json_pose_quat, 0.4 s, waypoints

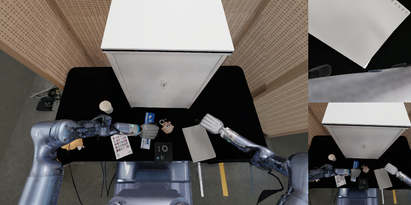R 369 -339 84, -2 -3 -100, 66 75 -3, 90, tips -12 81 134, -17 156 142, -21 85 84, -35 80 71, -51 87 61. L 351 15 75, 38 20 -90, -15 -95 -27, 89, tips -17 84 133, -12 158 137, 6 84 83, 22 84 71, 39 90 64. Camera 193 -25 891, 38 0 -93, -1 -100 0
{"right": {"position": [0.369, -0.339, 0.084], "rotation": [0.004, -0.352, -0.936, 0.017], "gripper": 0.090, "thumb": [-0.012, 0.081, 0.134], "index": [-0.017, 0.156, 0.142], "middle": [-0.021, 0.085, 0.084], "ring": [-0.035, 0.080, 0.071], "little": [-0.051, 0.087, 0.061]}, "left": {"position": [0.351, 0.015, 0.075], "rotation": [0.121, -0.971, 0.099, -0.183], "gripper": 0.089, "thumb": [-0.017, 0.084, 0.133], "index": [-0.012, 0.158, 0.137], "middle": [0.006, 0.084, 0.083], "ring": [0.022, 0.084, 0.071], "little": [0.039, 0.090, 0.064]}}

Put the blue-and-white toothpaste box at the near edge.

{"right": {"position": [0.369, -0.353, 0.082], "rotation": [0.000, -0.360, -0.933, 0.015], "gripper": 0.095, "thumb": [-0.012, 0.082, 0.133]}, "left": {"gripper": 0.086, "index": [-0.012, 0.159, 0.137]}}
